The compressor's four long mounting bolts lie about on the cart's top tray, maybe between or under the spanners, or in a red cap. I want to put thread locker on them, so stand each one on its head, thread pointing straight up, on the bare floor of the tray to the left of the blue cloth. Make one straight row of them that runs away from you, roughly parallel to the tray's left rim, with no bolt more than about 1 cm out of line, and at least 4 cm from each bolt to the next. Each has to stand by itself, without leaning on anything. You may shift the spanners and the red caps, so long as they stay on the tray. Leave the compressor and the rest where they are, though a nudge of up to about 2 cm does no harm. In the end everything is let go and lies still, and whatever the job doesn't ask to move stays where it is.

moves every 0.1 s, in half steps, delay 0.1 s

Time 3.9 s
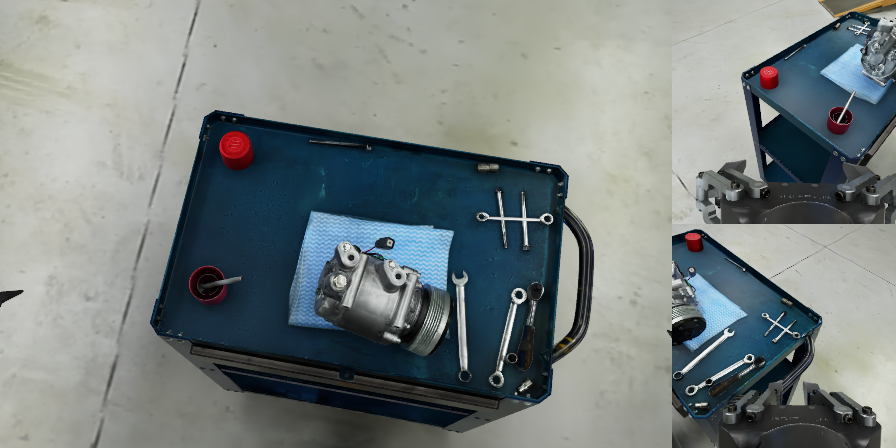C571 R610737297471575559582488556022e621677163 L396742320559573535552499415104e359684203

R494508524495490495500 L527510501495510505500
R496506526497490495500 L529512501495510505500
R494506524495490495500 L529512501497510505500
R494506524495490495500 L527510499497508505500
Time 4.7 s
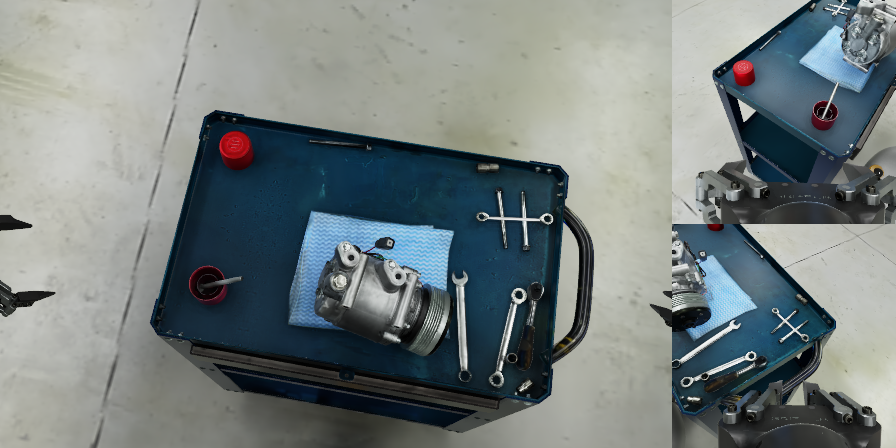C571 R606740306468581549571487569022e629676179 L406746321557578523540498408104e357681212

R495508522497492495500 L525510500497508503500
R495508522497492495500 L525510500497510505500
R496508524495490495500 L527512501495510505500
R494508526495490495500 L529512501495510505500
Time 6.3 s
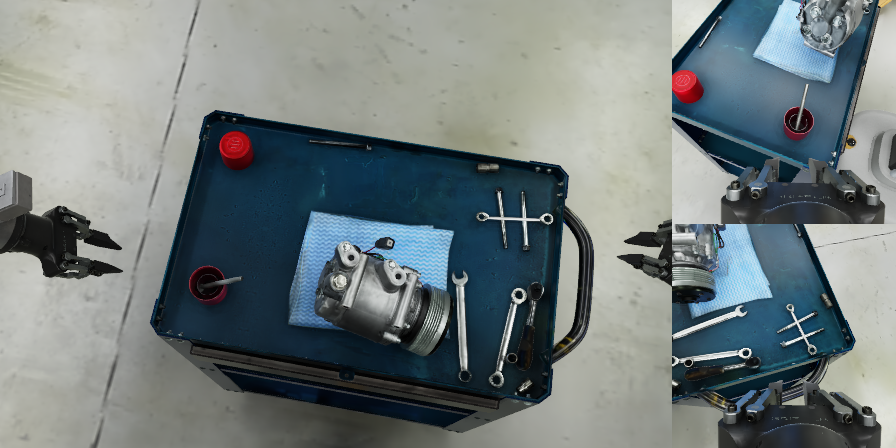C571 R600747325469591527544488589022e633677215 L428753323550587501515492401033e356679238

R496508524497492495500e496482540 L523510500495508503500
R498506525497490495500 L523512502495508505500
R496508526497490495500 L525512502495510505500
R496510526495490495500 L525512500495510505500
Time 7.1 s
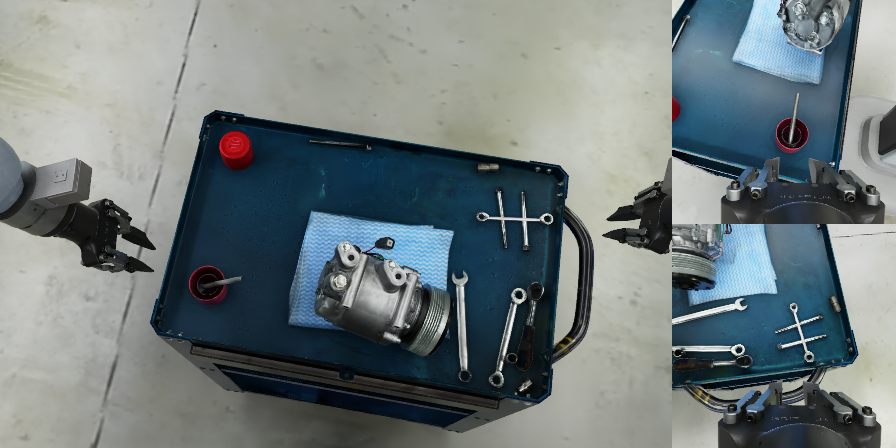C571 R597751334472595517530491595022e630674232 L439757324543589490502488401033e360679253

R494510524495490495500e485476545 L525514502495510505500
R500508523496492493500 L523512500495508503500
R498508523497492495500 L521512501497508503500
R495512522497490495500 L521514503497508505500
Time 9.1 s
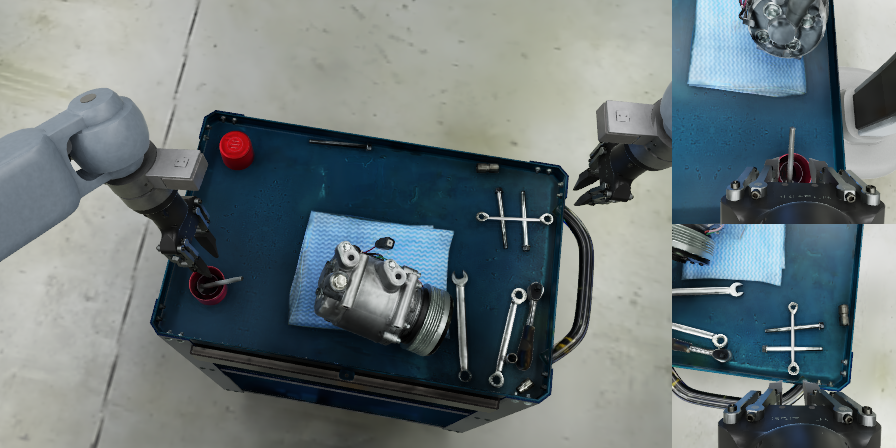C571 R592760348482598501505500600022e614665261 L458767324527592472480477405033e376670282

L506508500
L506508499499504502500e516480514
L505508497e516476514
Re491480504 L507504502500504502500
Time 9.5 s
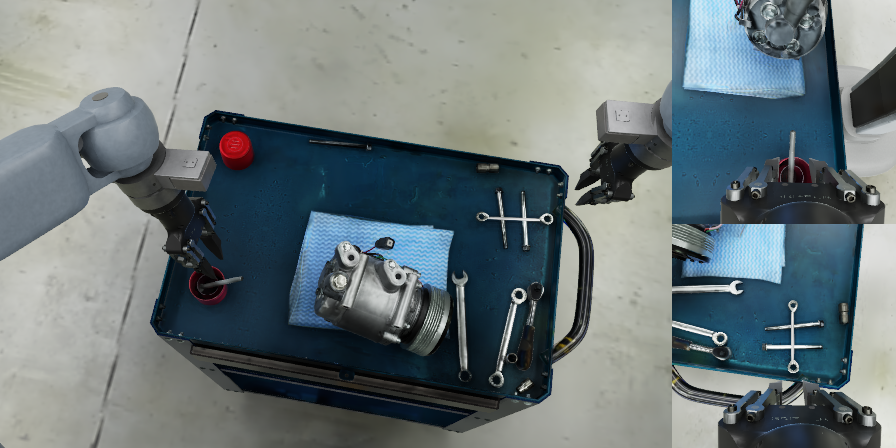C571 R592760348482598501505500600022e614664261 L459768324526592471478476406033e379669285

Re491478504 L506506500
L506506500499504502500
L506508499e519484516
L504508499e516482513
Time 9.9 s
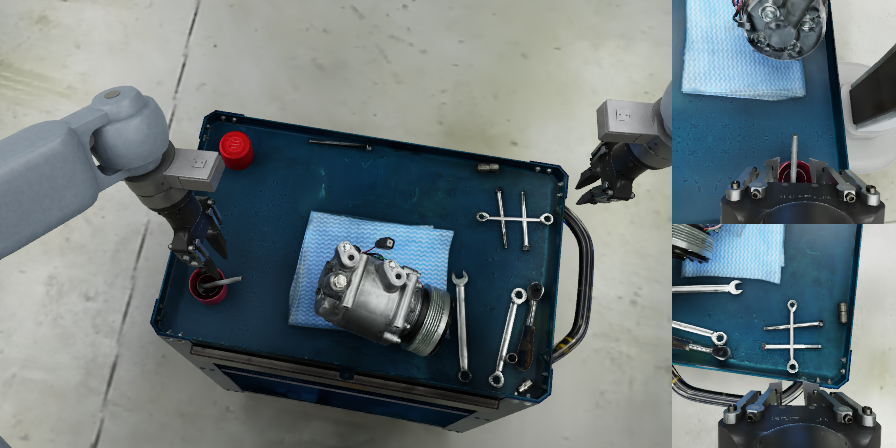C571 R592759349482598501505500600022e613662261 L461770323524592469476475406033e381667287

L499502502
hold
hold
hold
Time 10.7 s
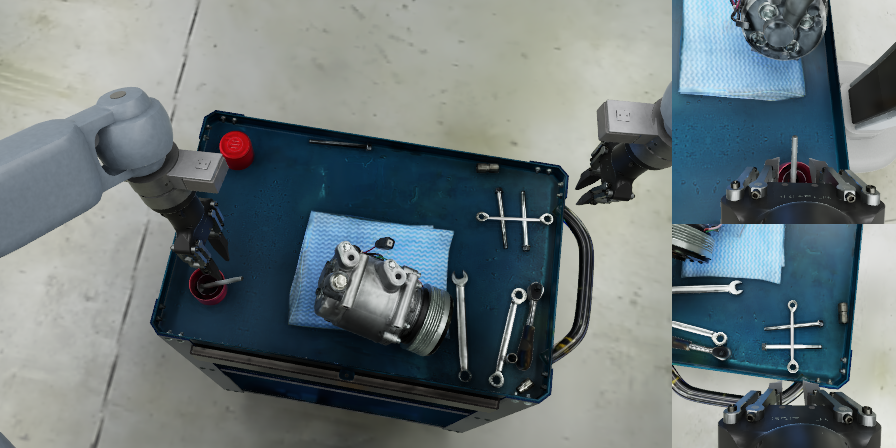C571 R591760349482598501504500600025e613662262 L461770324524592469476475406033e382665288

R478522502500500498511
R477522500
R481518499
R485520498498498500487
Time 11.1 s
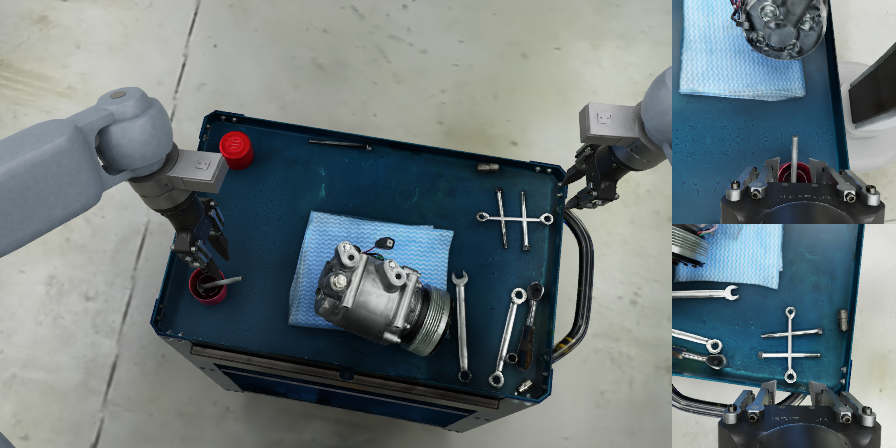C571 R587763349483599501504500600036e611662264 L461770324524592469476475406033e382665288

R485524500498498500487e490498511
R484526500500500500491e488498511
R488524501
R487518499
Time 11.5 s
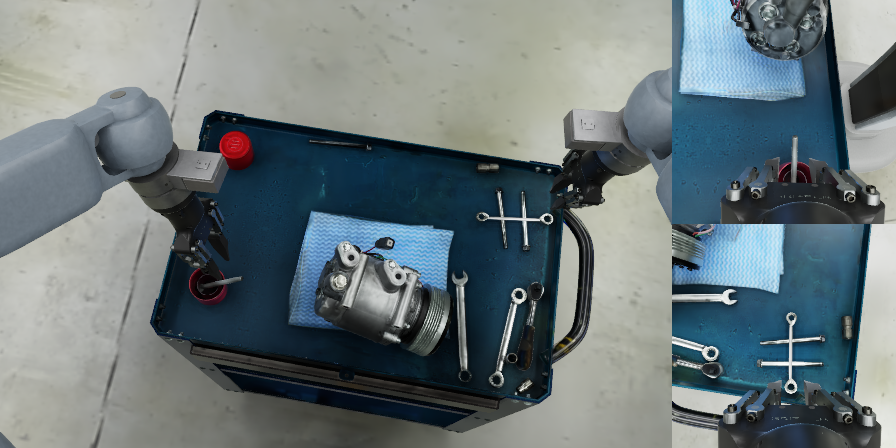C571 R584768350483599501504499600024e610663266 L461770324524592469476475406033e382665288

R487522497
R487524499
R487524499
R489522499
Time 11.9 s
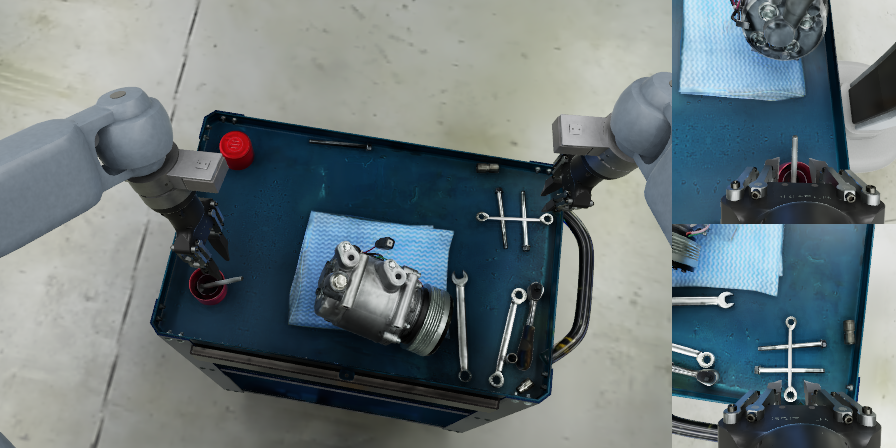C571 R581772350483599501503500600024e609664267 L461770324524592469476475406033e382665288

R494520500
R494518500
R494512500
R496512499
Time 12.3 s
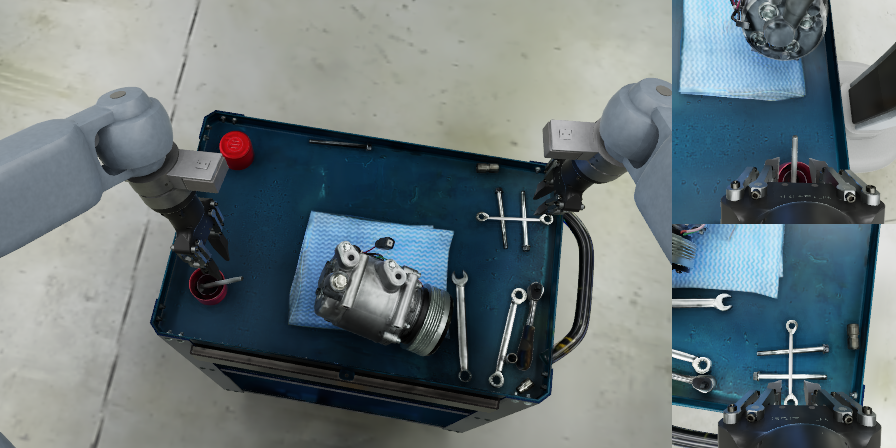C571 R580775350483599501503500600024e608666268 L461770324524592469476475406033e382665288

R496512499
R498514499
R498512500
R498512500500498500500
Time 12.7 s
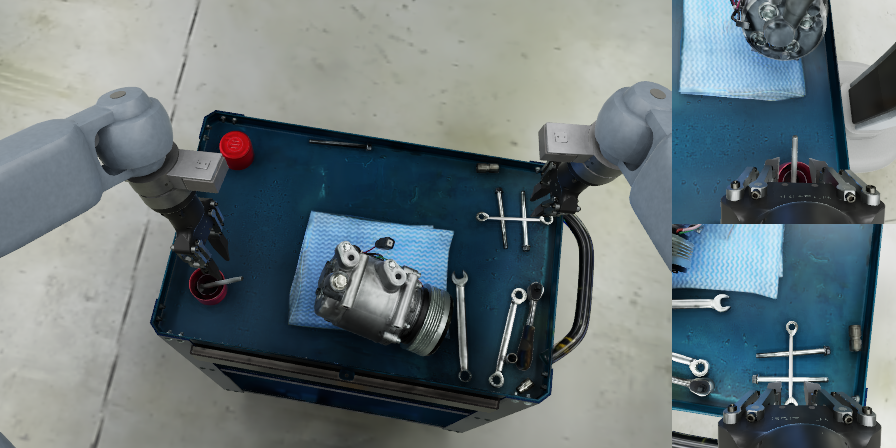C571 R579777350483599501503500600024e608667268 L461770324524592469476475406033e382665288

R498510500
R498510499
R498512500
R498512499
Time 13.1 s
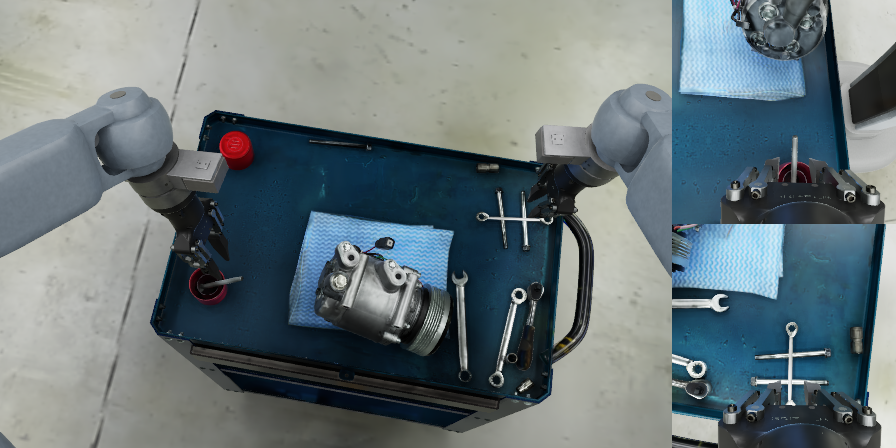C571 R578779350483599501502500600024e608668269 L461770324524592469476475406033e382665288

R500512498
R500510500
R500512498
R498512500
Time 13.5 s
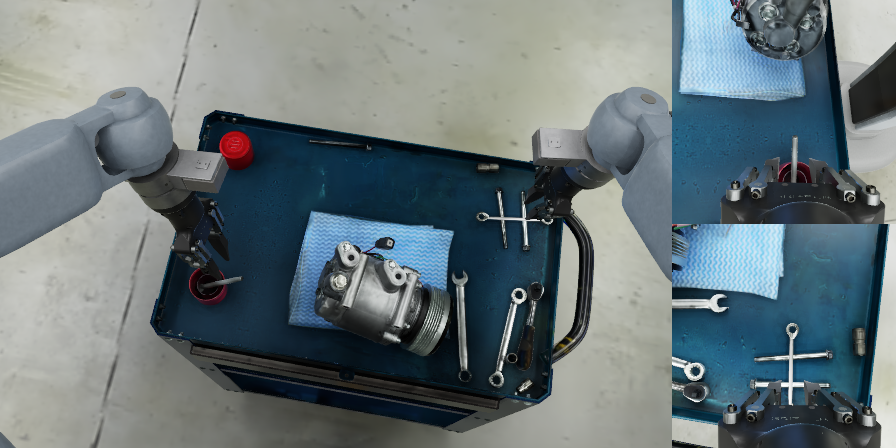C571 R578781350483599501502499600024e607668270 L461770324524592469476475406033e382665288

R500508500
R502504500
hold
hold
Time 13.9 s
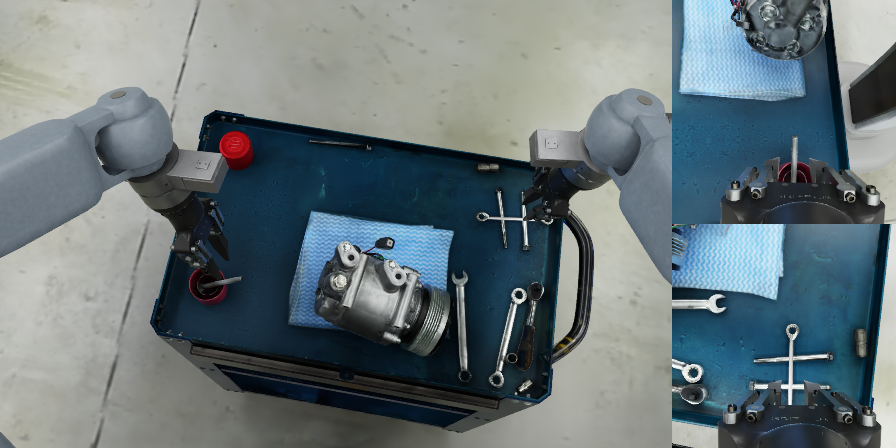C571 R578782350483599501502500600024e607669270 L461770324524592469476475406033e382665288

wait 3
R494510500 L503512495
R485518500 L506522492
R485516500 L507522486498502499500
R487516499 L507522486
R490522501 L507526486e508500506
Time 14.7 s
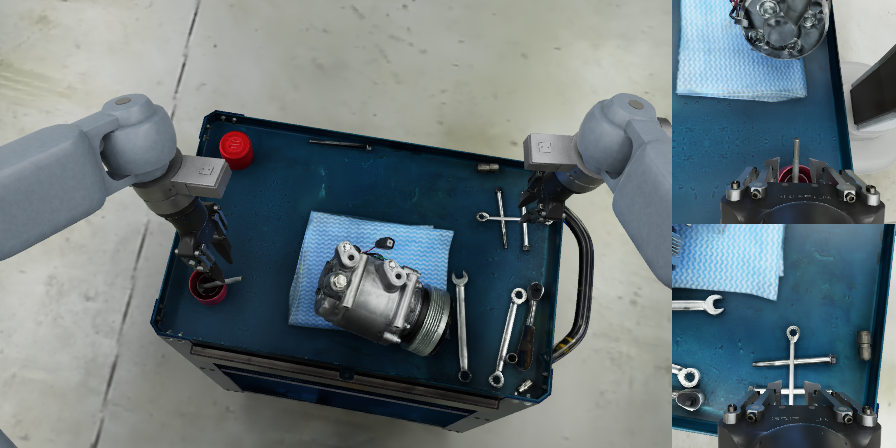C571 R576785350483599501502500600024e606671271 L462774323524592470475476406033e383666289

R492520500 L507520486e508496506
R494514500 L505520488498500499485
R496510501 L508522492499500496485
R496508501 L503522489500500498490
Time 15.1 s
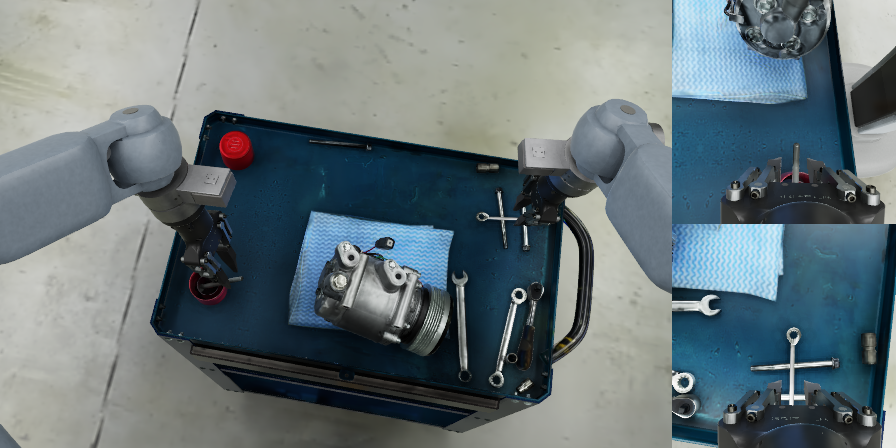C571 R575788350483599501503500600024e606673272 L464778321526592469475475406021e384666290

R494510501 L500510492498500500480
R494512501 L500504494498500500482
R496510499498500500476 L499504496500500500490
R496504501498500500476 L499504496500500500494
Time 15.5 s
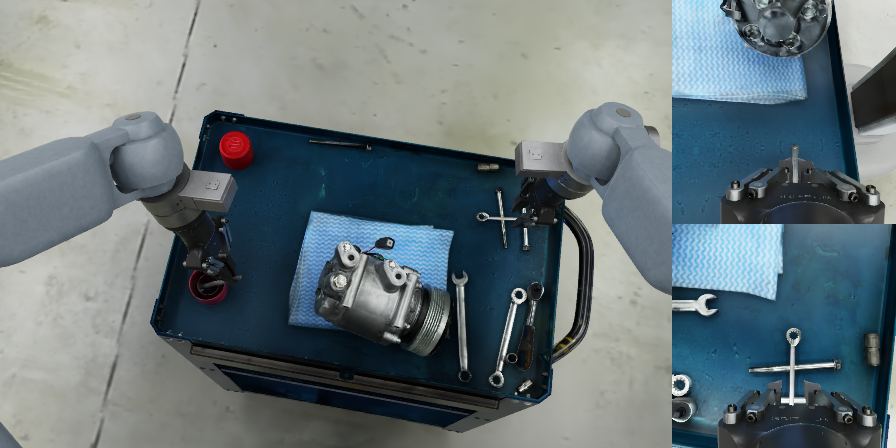C571 R575791350483599500503500600015e605674272 L464779320526592469475475406007e384667290

R496502501500500502486 L505494497500500500494e507488504
L512482497498500500494e509482504
R498502499 L516476498
R497494497 L515474500
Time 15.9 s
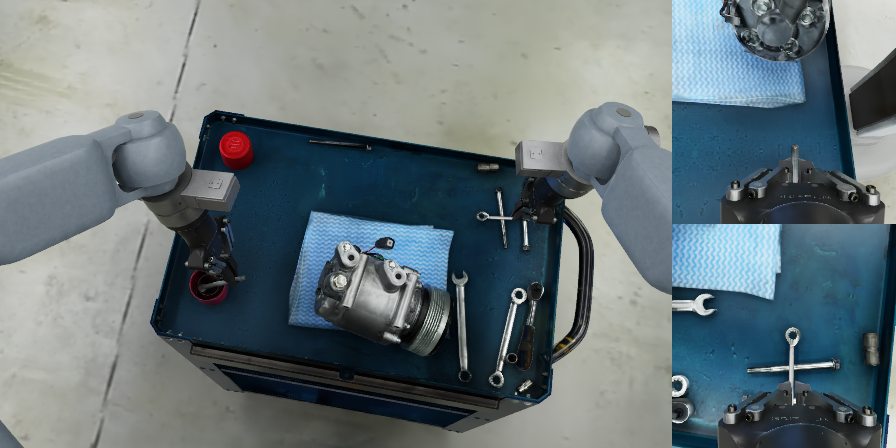C571 R575791351483599501503500600005e605674272 L466777320526591468475475407007e385665290

R497484497 L512472497
R498478499 L512470497
R498478499 L512470499
R495480495 L510470499
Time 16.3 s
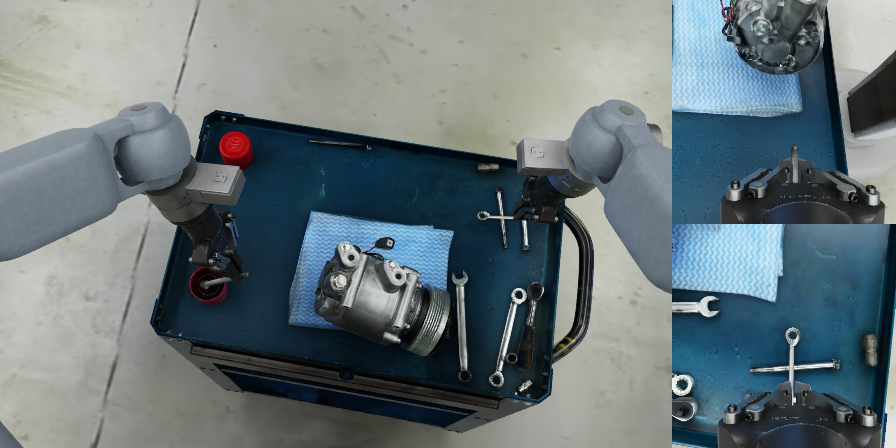C571 R575788350483599501503500600005e606672271 L468771320526591468475474407007e385663290

R494480493 L510470499e506474499
R493484489500502500496 L512472499501498489494e491482488
R492490484500504500496 L513472501503498481494
R489494482500504500496 L510476498501496479494
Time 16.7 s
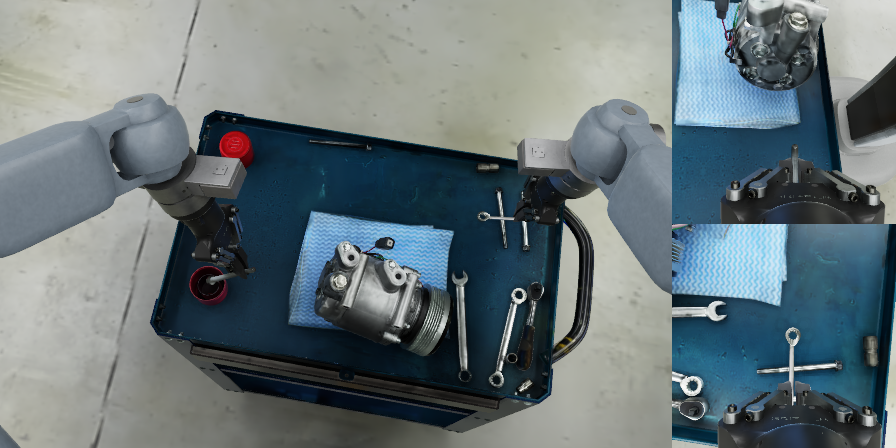C571 R574785348483599501505500600005e607670270 L470766320532590469474477406007e384661288

R491496480500504500496 L516474500500496477494
R491496480 L517472502501496473494
R491498480500504500496 L515476500502496475494
R490500478 L517482502501494471494
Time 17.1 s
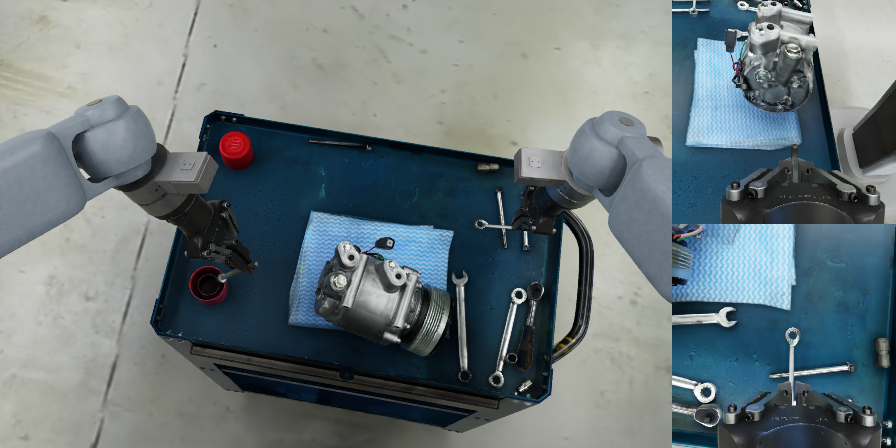C571 R573785344483599501508500600005e610669267 L473760321549583471473483405007e377664282

R489500474500504502496 L526484504499494465494
R493500481 L514494505498496478494
R492500484500502500496 L503510505500496484494
R492500485500504500496 L501516506501496479494
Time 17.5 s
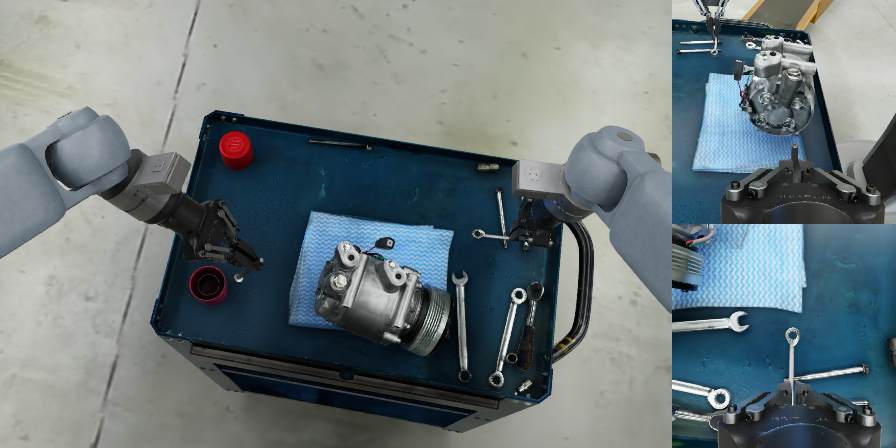C571 R571786340483599502510500599005e612669264 L478758322564572473473489405007e373669278

R494500483 L495526503499494480494
R495500487 L497520505500496484494
R495500489500502500496 L497518503500496485494
R496502491 L497516505500496485494
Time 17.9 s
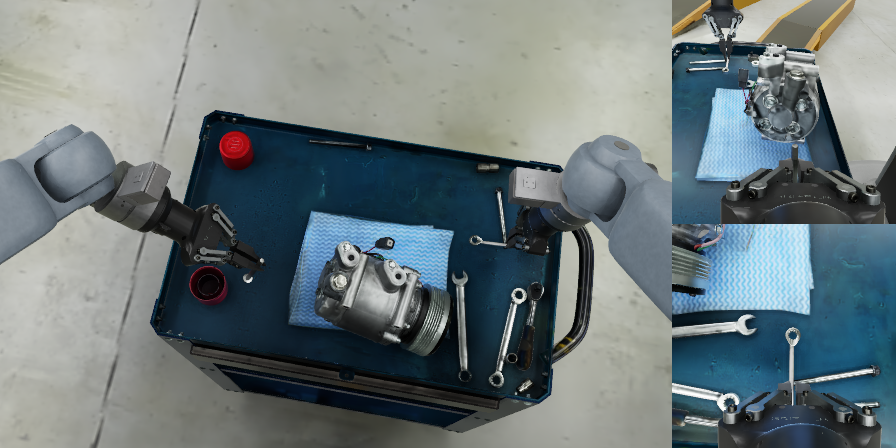C571 R570786337483599502512500599005e613668263 L478762322574562475474492404007e372673277

R496502491 L495516503499496488494
R496502491500502500496 L495514503499496490494
R496502491 L497512503499498490494
R496500491 L497512503499498490494
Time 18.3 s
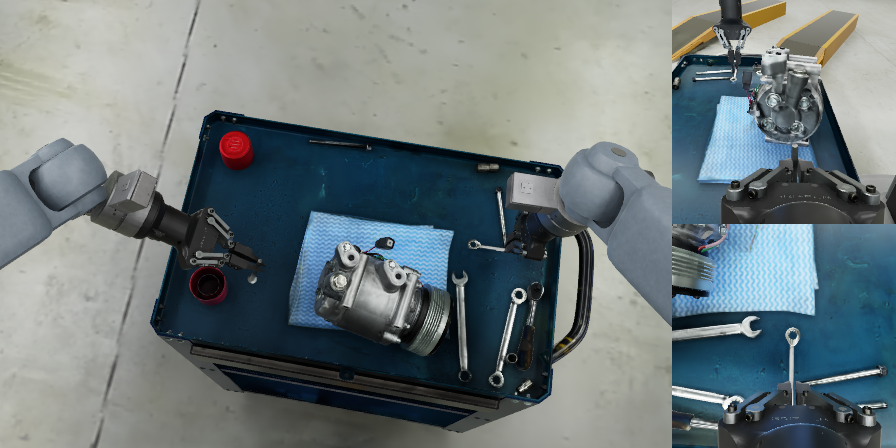C571 R570787335483599502513500599005e614669262 L477764323580556476475495403007e371676277

R496500493500502500496 L496510501500498492494
R499500494 L498510500500498492494
R497502497 L499508502500498492494
R497502495 L496510501500498492494
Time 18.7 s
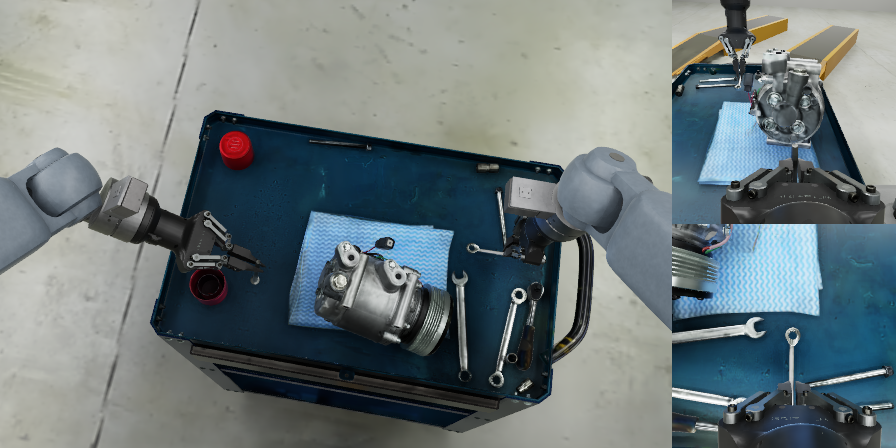C571 R569787334483599502514500599005e615669261 L477766323583551477476496403007e371678277

R496502493500502500496 L498510500500498492494
R498504492 L498512500500498492494
R496504493 L499510502500498492494
R496504493500502502496 L497510503500498492494
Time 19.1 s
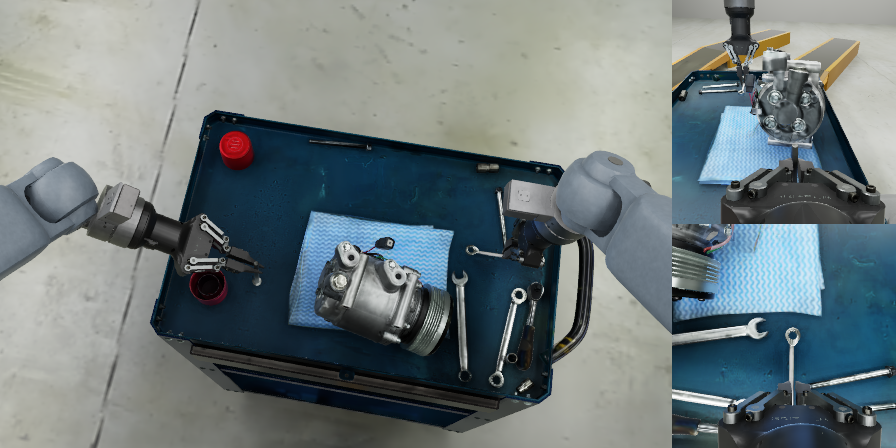C571 R569788333483599503515500599005e615669261 L476768323587545478477498403007e372680277

R496504493 L499510502500498492494
R499504494e498490500 L498510500500498492494
R497500497e495488505 L498506500
hold
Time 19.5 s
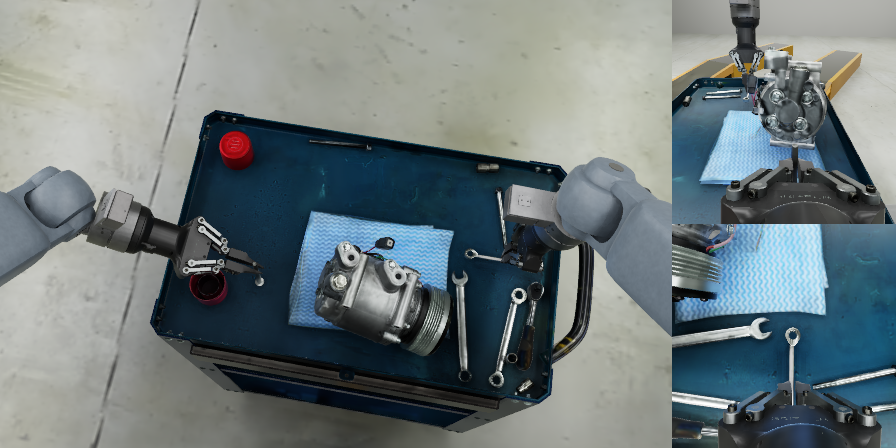C571 R569789332483598503516500599005e615668260 L476770323589541480478499402007e372682278

R496496501
R496498501
R496498501
hold
hold
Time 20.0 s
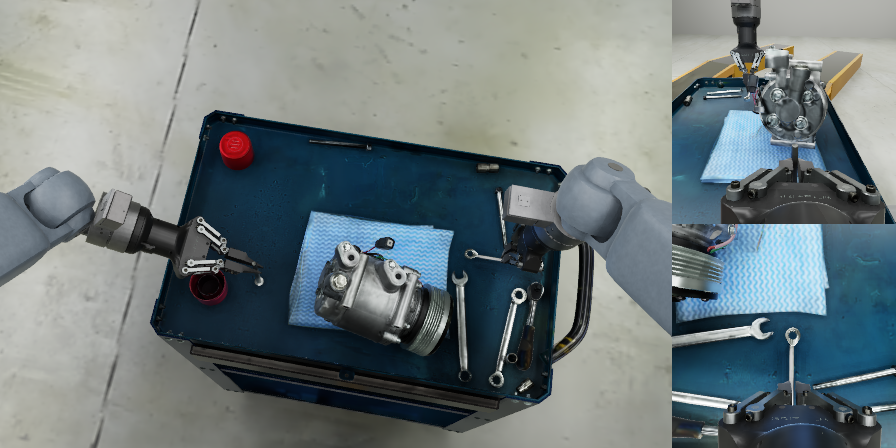C571 R569789332483598503516500599005e615668260 L476770324589541480478499402007e372682278

hold
R500508500 L500506498500500500507
R500514500 L500512498
R501520498 L500514500
R502520500500502498496 L500514500
R502512500500502498514 L498508500
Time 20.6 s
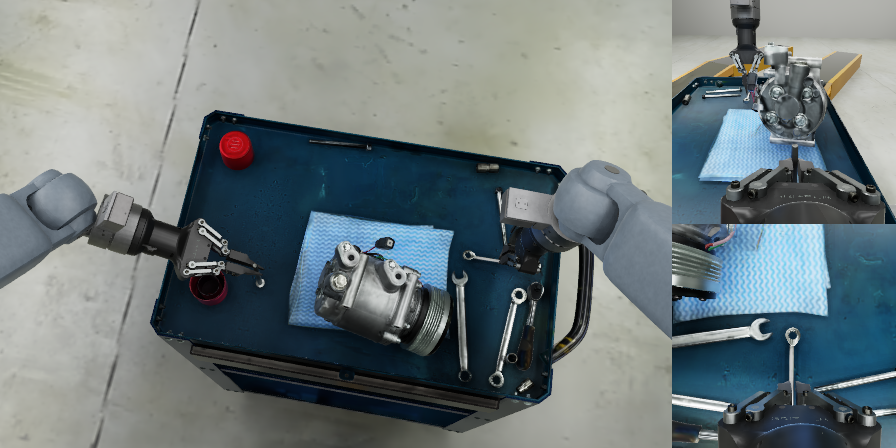C571 R568791332483598503516500599005e615669261 L476772323589540479478499403007e373683279

R502502500500502500513 L498504500
R504498501500502500510
hold
R502488500500498500500e496484501
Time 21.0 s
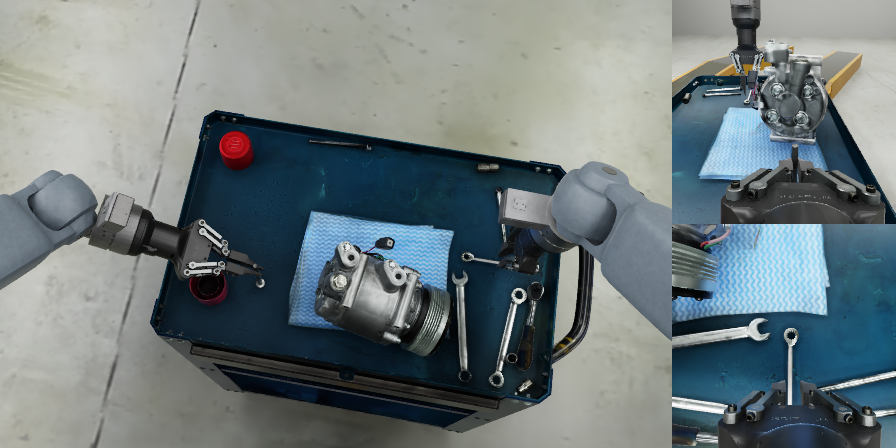C571 R568792332483598503516499599016e615668261 L476772323589540480478499402007e373683279

R502476500500496498500e498476499
R502476501
R502484500505482497500
R504486501509468494500
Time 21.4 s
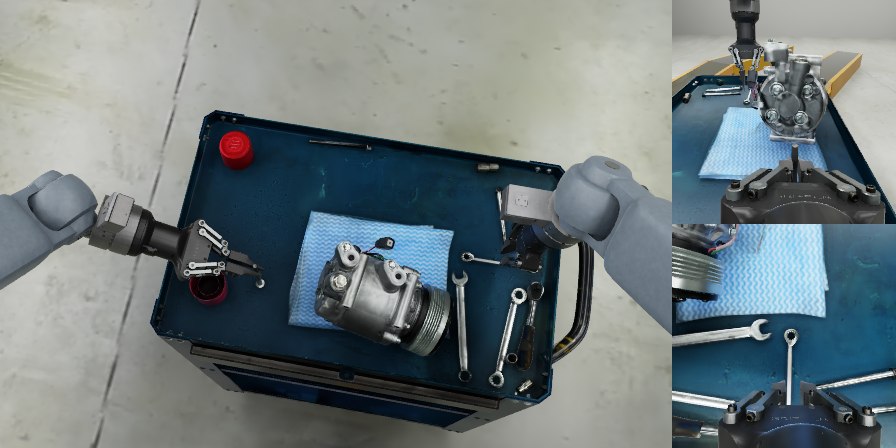C571 R569787333484599504509497600016e614665261 L476772323589540479478499402007e373683279

R504486501510466491500
R505488505510466491500
R505492505511464493500 Le503492505
R510492508511464493500 Le503492505
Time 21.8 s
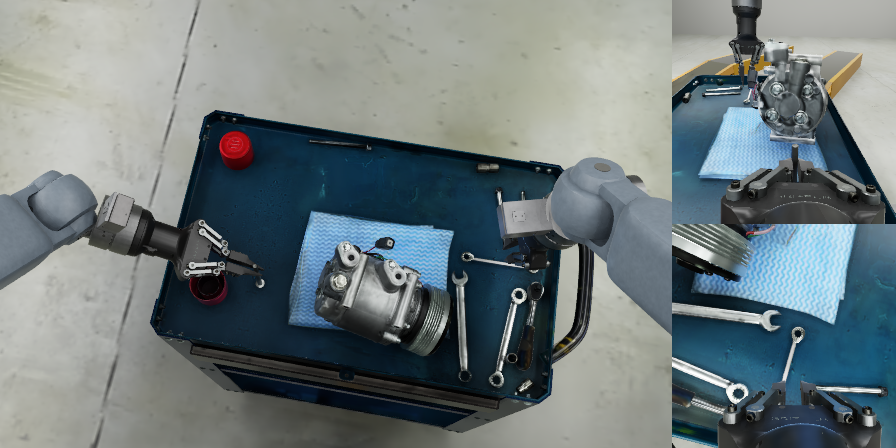C571 R570785334489599508483490598016e614662260 L476772323589540480478499402007e373683279

R510494508510466491500
R511496510510466491500
R510496508511464493500
R511496510511464493500
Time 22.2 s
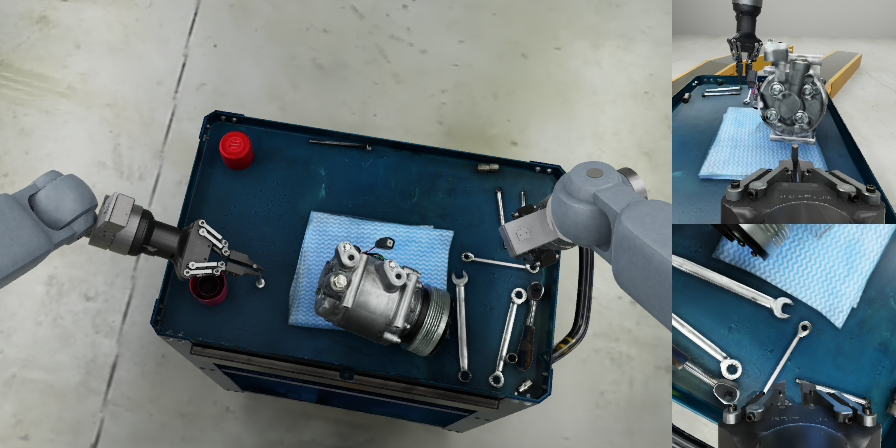C571 R572784336491599514456484589016e614659260 L476772323589541479478499403007e374682279

R512498507510466491500
R512500507510466491500
R510500508508466492500
R513500509508466492500
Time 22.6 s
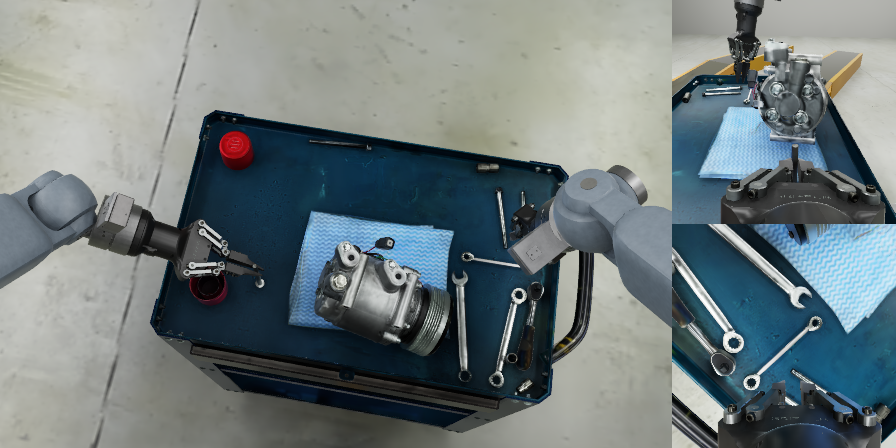C571 R574784338493598519434481573016e614657259 L476772323589541480478499402007e374682280

R511500512511466493500
R510502508511466493500
R509502502505480497500
R507502502505484497500
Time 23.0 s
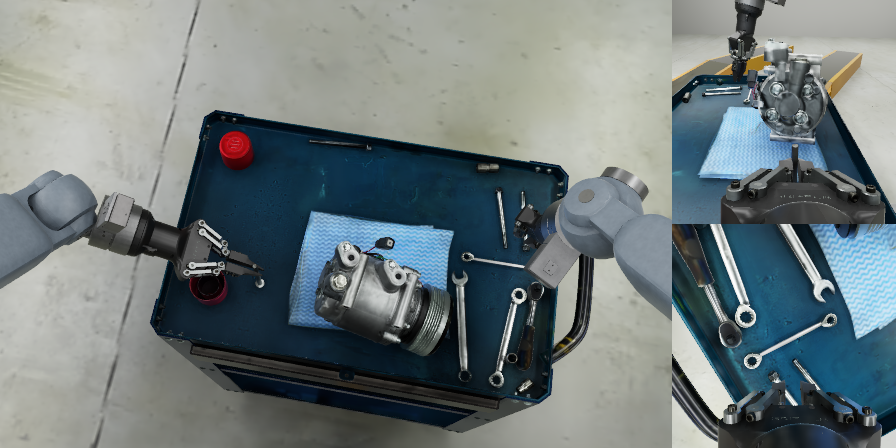C571 R576784340492597524419480555016e614656258 L476772323589541479478499402007e374682280

R510502508509478494500
R509502504505478495500
R507502504505480497500
R511502510507480496500
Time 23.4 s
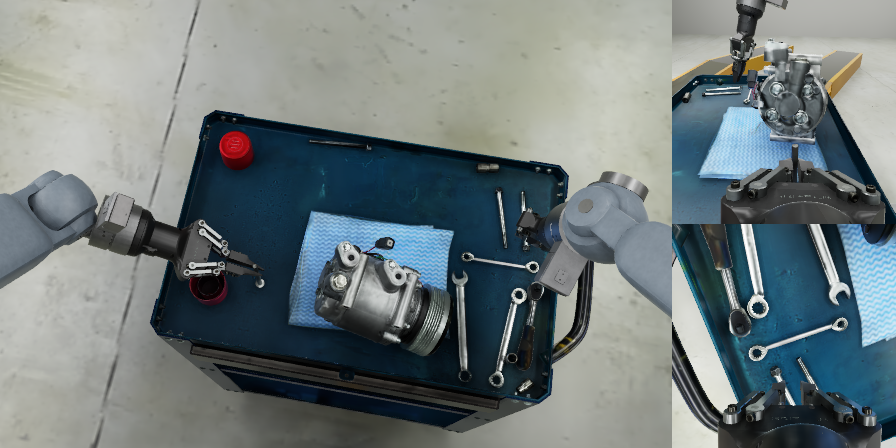C571 R577784342492596528410481540016e615656257 L476772323589541479478499402007e374682280

R512504505507480494500
R507502504505486495500
R507502502503486497500
R507504504505480497500e508508492
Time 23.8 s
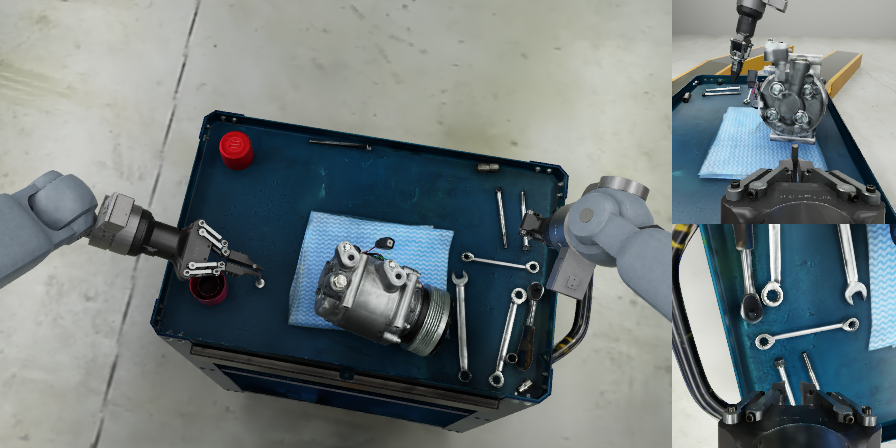C571 R578784343491595530405482526016e615656256 L476772323589541479478499402007e374682280

R512504505507480494500
R507504504503488497500
R505504503503486497500
R510508506507480496500
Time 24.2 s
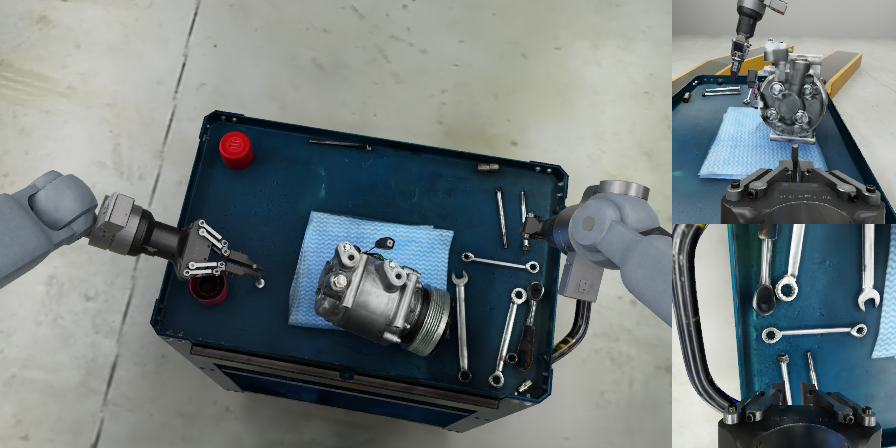C571 R579784344489594533402485513016e616657256 L476772323589541479478499402007e374682280

R509510504507480496500
R510508499503488497500
R506504499
R504502501
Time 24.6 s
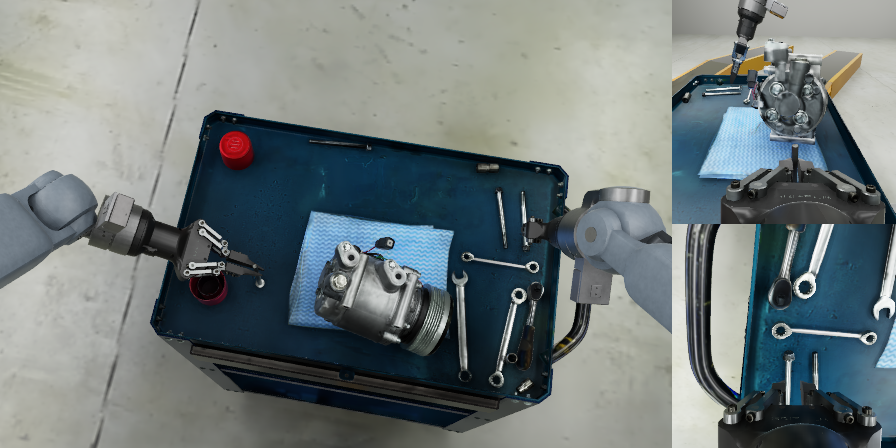C571 R580786345488593535401486502016e617658255 L476772323589541479478499402007e374682280

R504502501
R504502501
hold
hold
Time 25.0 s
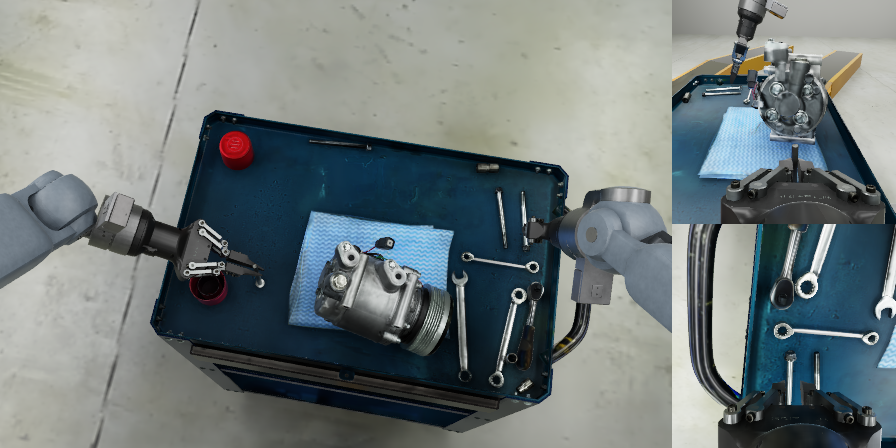C571 R580786345488593535401486503016e617658255 L476772323589541479478499402007e374682280

hold
R500512498 L500500500500500500527
R499522496500502500500 L500500500500500500527
R499520494 L500500500500500500520
R498514500 L500500500500500500506
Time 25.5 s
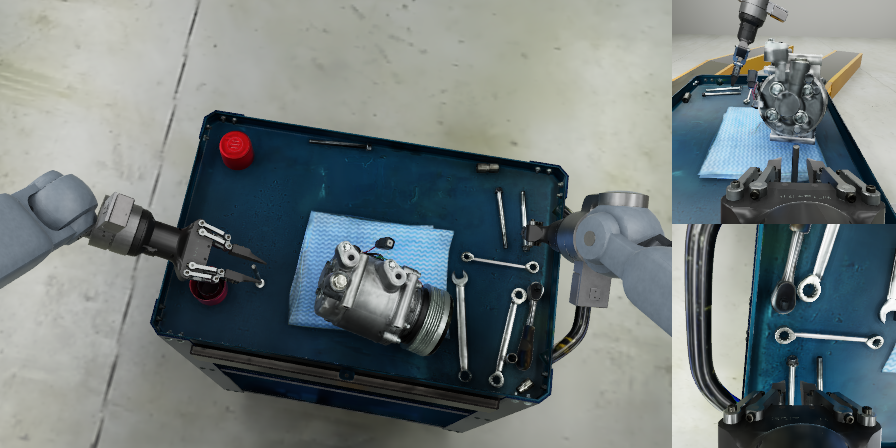C571 R580789344488593535401486504016e617659256 L476772323589541479478499402032e374682280

R497512505
R498512507 L490494502
R496512507 L480488503
R498508507 L481490505
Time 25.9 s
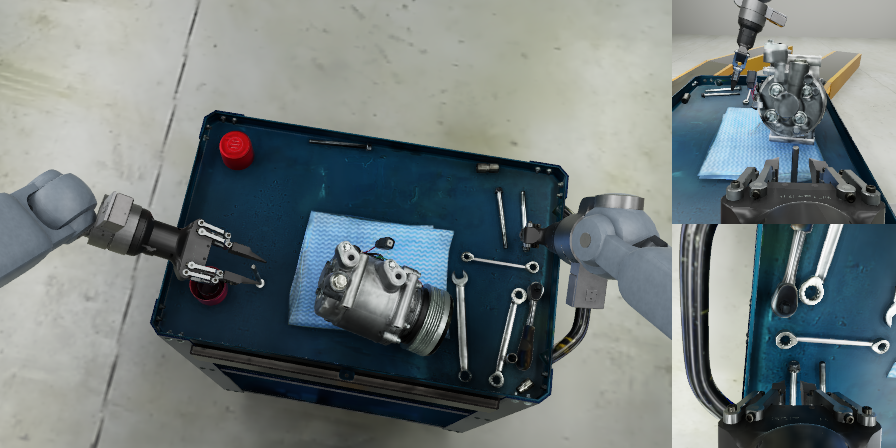C571 R580791345488593535401486504016e616660257 L474771323589540479477499403033e373682279

R496504501500500500484 L483488506
R498506499500500498484 L481484505498498499500
R498504499500500498491 L485488506
R497504497498500500494 L493486504492492500500
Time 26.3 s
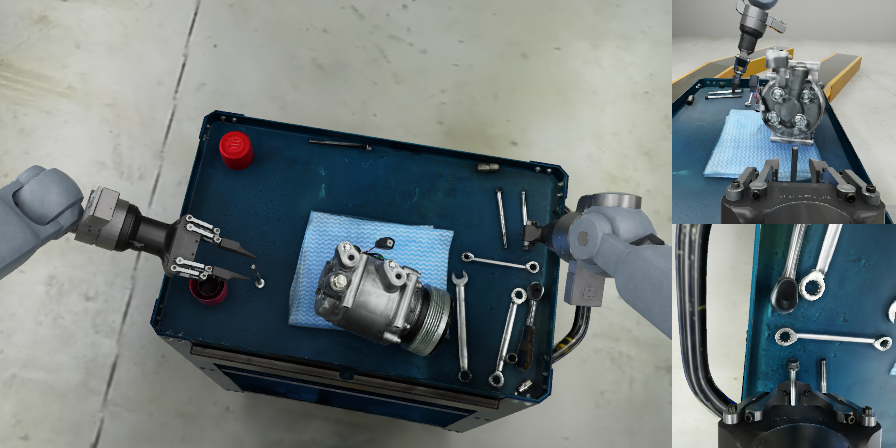C571 R580791346489593535401487504007e616661258 L471769324590540480479499402033e371681277

R497506495498500500494 L497474503487486497500
R497506497500500500494 L498480499491490496500
R497492497 L501484498491492496500
R499480494 L504480501489490497500
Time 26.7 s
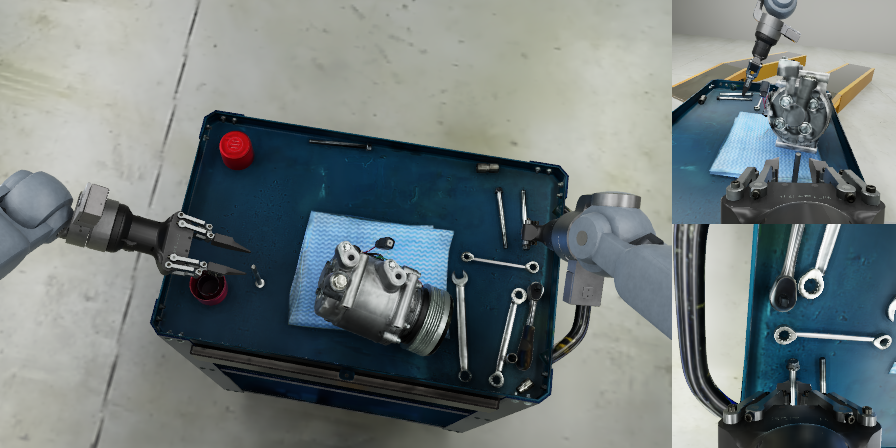C571 R580791346489593535401487504007e616660258 L471765325592536484487491401033e369680274

R498474499 L502480501489490497500
R493470504502496501494 L505480505489488497500
R488470503503490503494 L508480506487488497500
R488474503503492503494 L507480504489490497500
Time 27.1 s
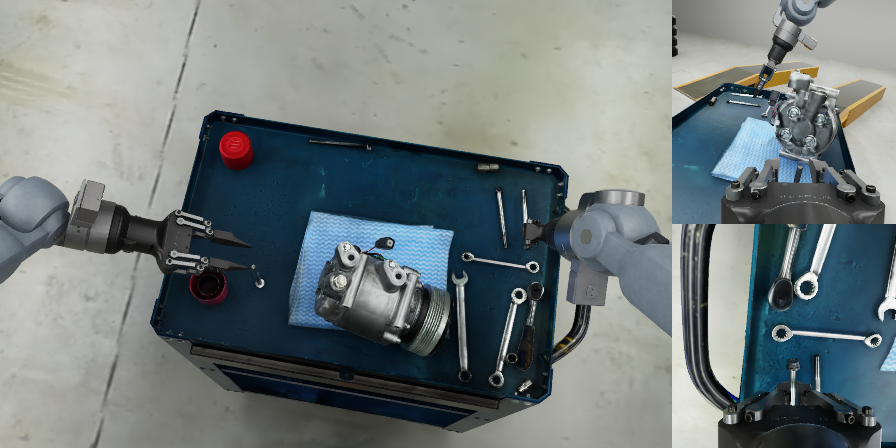C571 R579786345487593535401486500007e616658256 L472761327594533489495482402033e368680271

R484478504505492503494 L510482506491490496500
R476480504505488505494 L513482509489488497500
R476482504505488505494 L512484507489488497500
R477482506505490503494 L512484507488488495500
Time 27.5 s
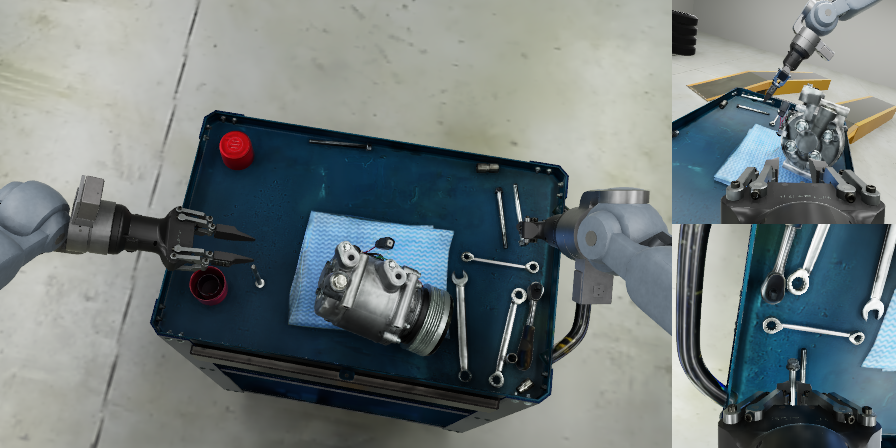C571 R575783346482591537402483493007e617657254 L474758329595530495503475403033e367679269

R473482507505490503494 L513486509488488495500
R473482507505488505494 L514490507489490497500
R471482507505488505494 L514492507489490497500
R473482507507488504494e495488503 L517492508489490497500
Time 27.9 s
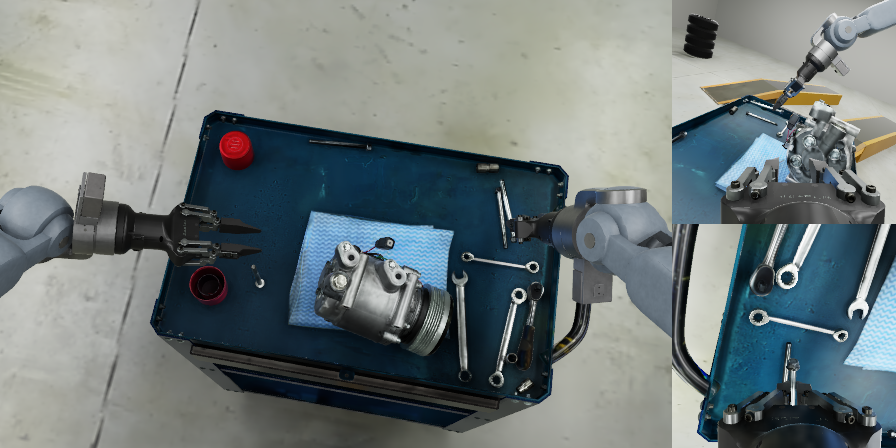C571 R570781346477590538403481485007e617656254 L477755332596527501510467406033e366679269

R473484507507490502494e493488504 L514494507489490497500
R474488505505490503494 L516494506487490497500
R470486506505488505494 L517494508487488497500
R473486507505488503494 L517494508489488497500
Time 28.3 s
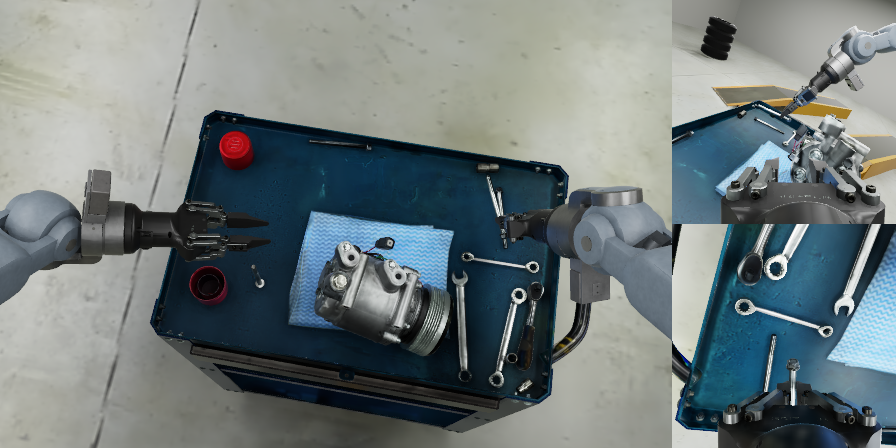C571 R566778347472588539405479477007e617655254 L479754334596526506516460410033e366679269

R473488507505488503494 L516496506488490495500
R469486508505488505494 L516498506486490495500
R473486507505490505494 L516500506489490497500
R475488508505490503494 L520498505489490497500
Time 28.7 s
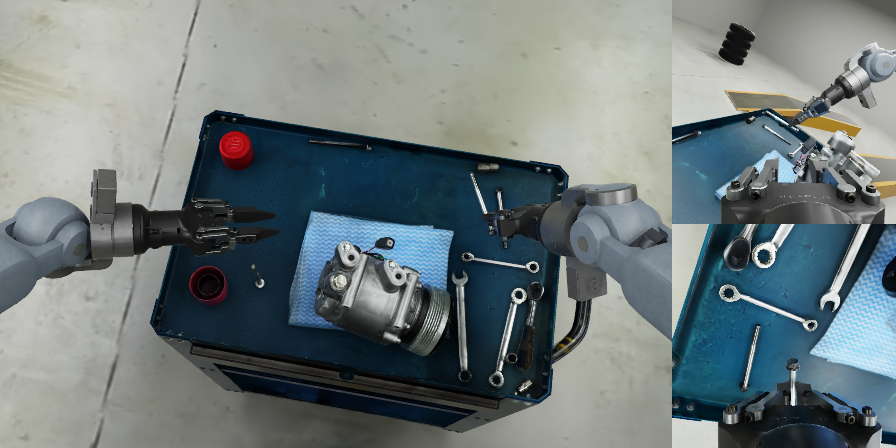C571 R560776348465585539408477468007e616655255 L483753337596523514524451416033e366680269

R471488507507488502494 L520498507487490497500
R471488507507490504494 L520498505489490497500
R472488505505490505494 L520498505489490497500
R470488506505488503494 L520500505486490495500
